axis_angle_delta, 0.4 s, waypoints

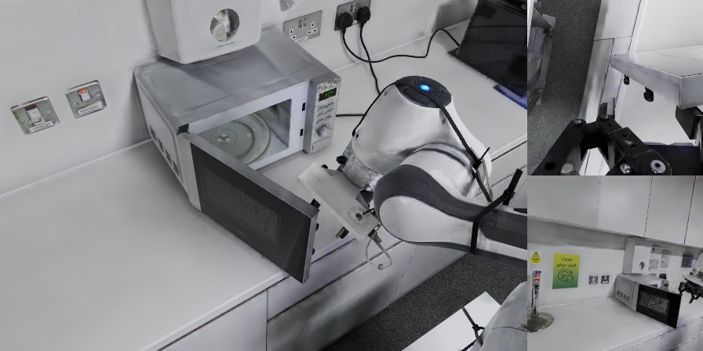R 353 108 219, 23 13 -97, 94 23 25, 63. Camera -6 468 869, 58 -35 -73, -52 -86 0

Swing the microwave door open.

position: -1.9 6.1 0.3; rotation: 0.89 -0.45 0.10 5.3; gripper: 6.2
